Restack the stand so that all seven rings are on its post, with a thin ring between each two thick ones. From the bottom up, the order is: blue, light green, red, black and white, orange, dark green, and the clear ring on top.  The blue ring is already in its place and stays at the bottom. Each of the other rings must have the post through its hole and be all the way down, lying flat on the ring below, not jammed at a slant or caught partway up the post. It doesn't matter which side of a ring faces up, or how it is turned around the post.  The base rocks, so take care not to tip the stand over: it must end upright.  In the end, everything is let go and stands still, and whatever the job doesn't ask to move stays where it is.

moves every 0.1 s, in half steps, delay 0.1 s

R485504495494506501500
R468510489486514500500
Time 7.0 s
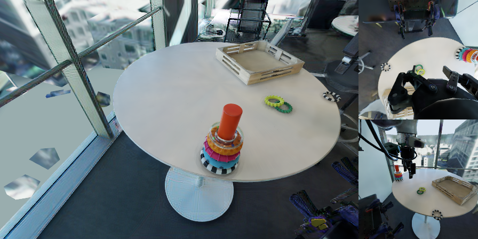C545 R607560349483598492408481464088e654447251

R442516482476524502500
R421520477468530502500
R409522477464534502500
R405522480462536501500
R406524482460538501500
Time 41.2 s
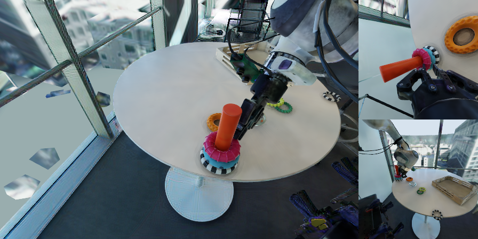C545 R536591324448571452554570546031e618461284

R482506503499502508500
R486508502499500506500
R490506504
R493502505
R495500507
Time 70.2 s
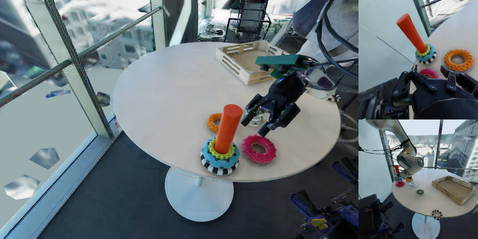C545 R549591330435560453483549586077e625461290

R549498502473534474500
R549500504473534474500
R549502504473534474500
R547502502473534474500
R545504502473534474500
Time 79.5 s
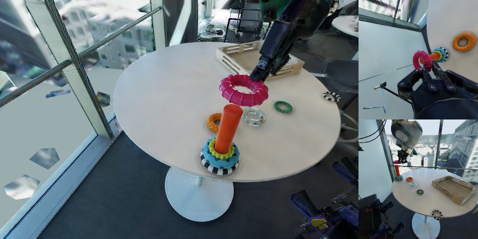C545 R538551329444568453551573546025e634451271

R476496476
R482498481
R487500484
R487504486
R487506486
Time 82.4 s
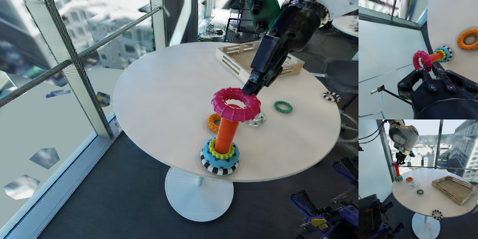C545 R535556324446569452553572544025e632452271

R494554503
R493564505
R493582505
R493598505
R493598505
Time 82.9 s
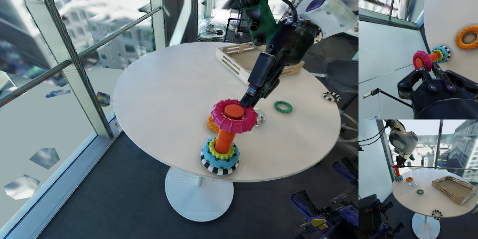C545 R535566323446569453554572544025e630453274

R491594506
R491582506
R489570506
R489560506
R487550506501496504490
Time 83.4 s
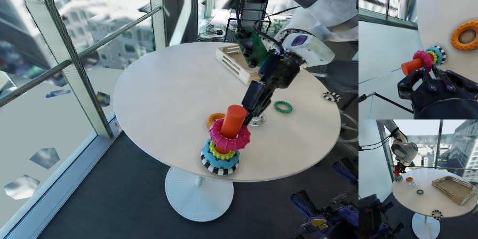C545 R536579323446570453554572544025e624456279

R487536506501496504490
R487530506503496504490
R485528509503496504490
R485528507503496504490
R485530507503496504490
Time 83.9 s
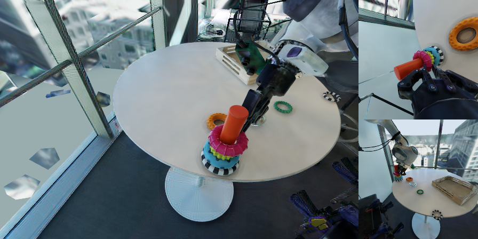C545 R536584323446570453555572543025e622458281

R485532507501494504490
R485532507501494504490
R485526507501496506490
R483520509501496506490
R483514509503496506490
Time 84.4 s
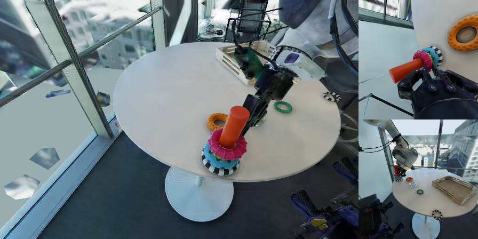C545 R536587323446570452554572543025e621459283

R485512509503496504490
R485510509503496504490
R485510509501496504490
R487510506
R491508506
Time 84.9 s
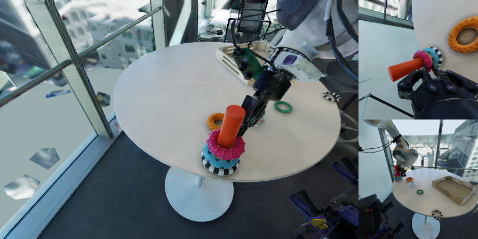C545 R535588323446570453553572545025e620460283

R497506505
R499500504
R501496504
R500494500
R502494498
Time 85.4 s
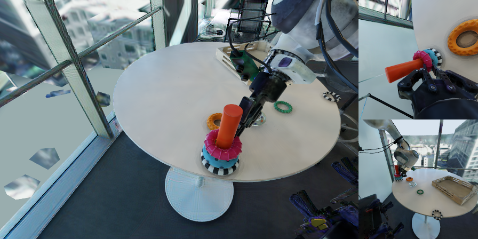C545 R534589324446569452553572545025e619461285

R501496496
R501496496
R501496496
R501496496
R501496496
R502496498
R502496498
R502496498
R502496500
R502496500500500500514
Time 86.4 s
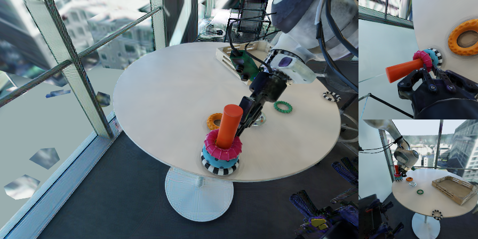C545 R534589324446569452552573545025e619461285

R502498500500500500506
R502498500502500500506
hold
hold
hold
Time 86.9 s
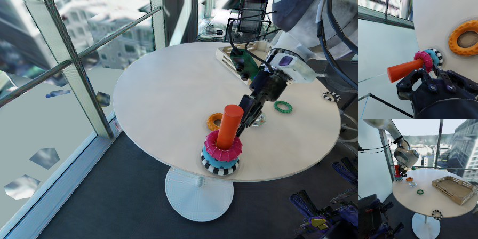C545 R534588324445569452552573545031e620461285

R504504497
R504504497
R504504497
R504504497
R518486511
R533466527
R558466541507496503500
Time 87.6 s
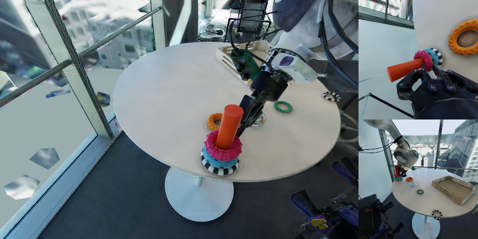C545 R535587325445569453552573545031e621460284

R579470547509492507500
R580480539509490507500
R587494536514486508500
R589504531516484509500
R593510533518482511500
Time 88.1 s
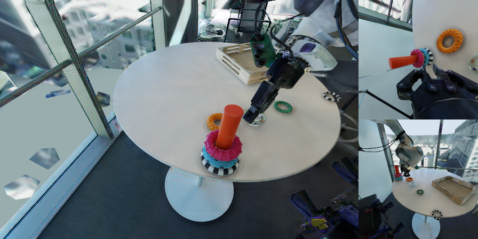C545 R547584334442569457547571552031e626458284

R571508522514484508500
R573506524514484508500
R576506527514484508500
R585506532516482509500
R569504525512486508500
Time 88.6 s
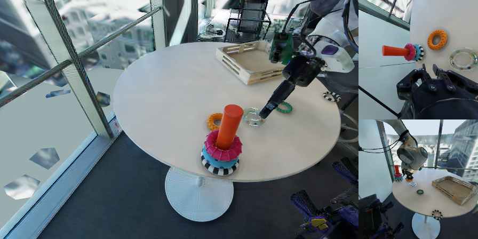C545 R560586341441570460538568562031e630457285

R573504526514484508500
R576506527516484509500
R587508532518482509500
R569506525512486508500
R573506526512484508500
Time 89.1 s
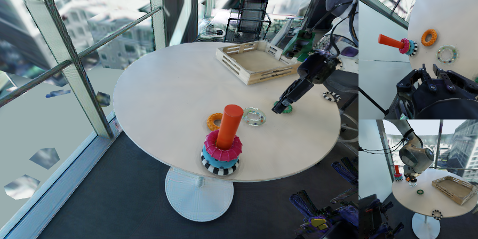C545 R574587347438570464530563571031e633457287

R576510529514484508500
R585514536516482509500
R568514527511484506500
R572516530512484508500
R575518534514482508500
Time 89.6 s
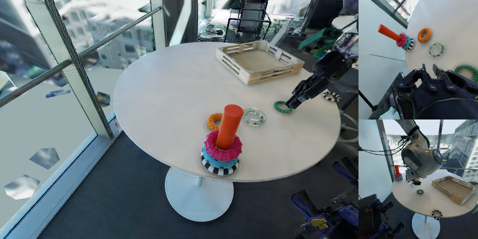C545 R586588353436569467522557579031e637458289

R584520542516482509500
R567518537511484506500
R570518541511484506500
R574520542512482508500
R583522548514480510500
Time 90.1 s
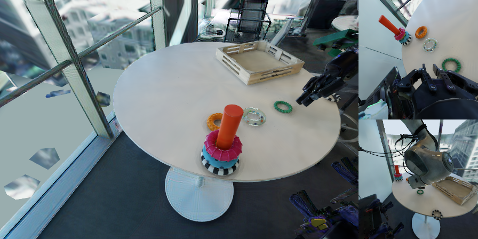C545 R598589358433568471513549586031e640459292

R570520539509484507500
R574522540509484507500
R576522542511482506500
R585524548514480508500
R570522539509484507500
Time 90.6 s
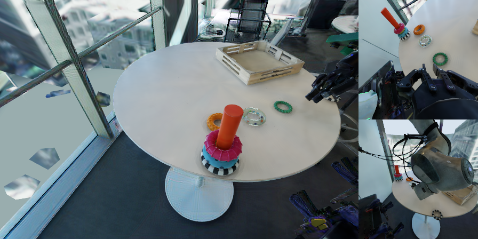C545 R611591365430567474504540591031e643462298

R574522540509482507500
R578524541512482508500
R587524546514480510500
R571522536509484507500
R577524537509482507500
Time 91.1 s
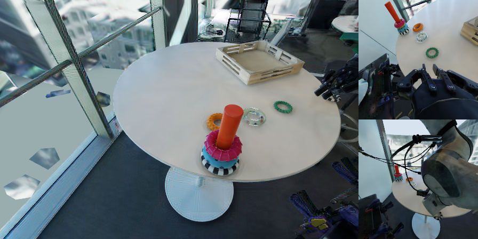C545 R624592372427565477496530595031e647466303

R580526539511480506500
R589526545514478508500
R573526534509482507500
R577528535509482507500
R581528537510482508500
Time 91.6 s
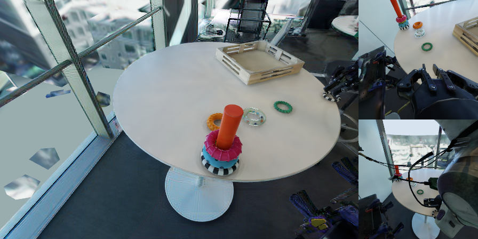C545 R636594378425562479489520597031e653472309

R589528544512480508500
R573526534507482507500
R575528534507482507500
R570530530507482507500
R568530531507482505500
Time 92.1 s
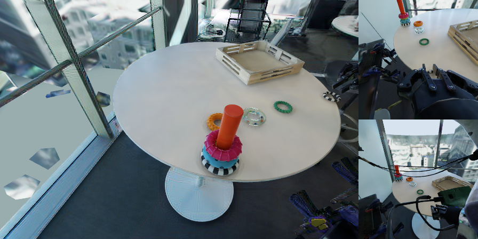C545 R648595385422560480482509598031e659479315

R564528528507482505500
R552526521505484503500
R544526517503484504500
R535524514500486502500
R530522511500486502500
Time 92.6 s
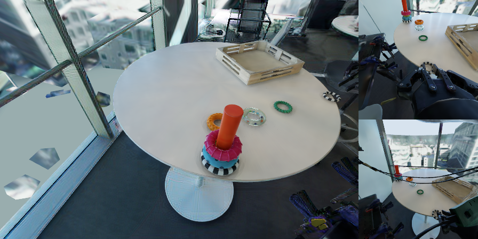C545 R656596389421558481478502597031e664485318

R528522509498488500500
R528522507498488500500
R527522505498488500500
R527522503498488500500
R522520500498490500500
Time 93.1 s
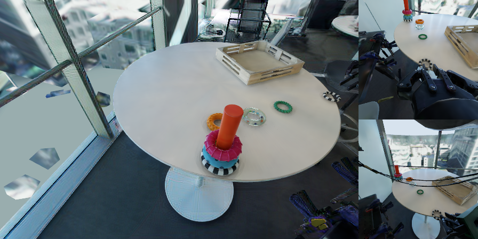C545 R660597392421558481475499597031e666488320

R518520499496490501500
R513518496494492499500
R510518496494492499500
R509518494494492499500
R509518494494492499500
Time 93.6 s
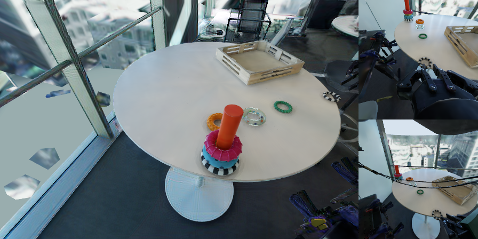C545 R661597392420557480474498597031e667490321

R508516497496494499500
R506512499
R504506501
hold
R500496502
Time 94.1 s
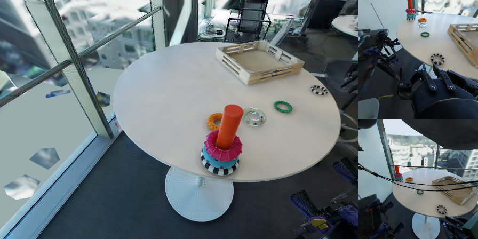C545 R662600391421557476471500596031e668492322

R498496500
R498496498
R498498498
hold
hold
